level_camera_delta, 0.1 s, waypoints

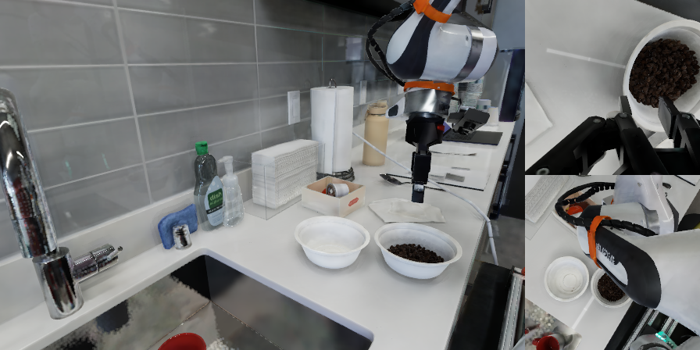R 320 268 594, -11 95 -29, -42 -31 -85, 30. Camera 385, -1 32 95, 100 5 0

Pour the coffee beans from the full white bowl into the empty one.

R505512506500499501501
